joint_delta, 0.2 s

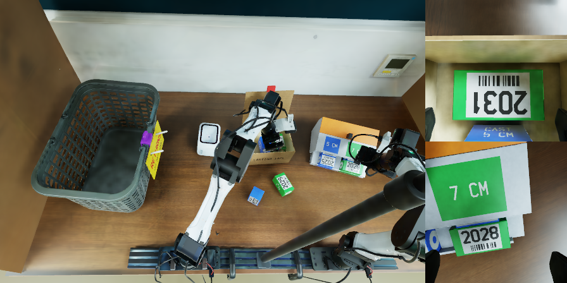R joints -26 81 53 -33 0 2, 313 -400 139, 45 -21 -87, -43 -90 0, 89. L joints -31 143 125 -53 24 52, 450 -85 72, 5 -51 -86, -100 -8 -1, 98. Camera -119 211 940, 54 -3 -84, 0 -100 4

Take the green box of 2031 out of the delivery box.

L484531507522491488501
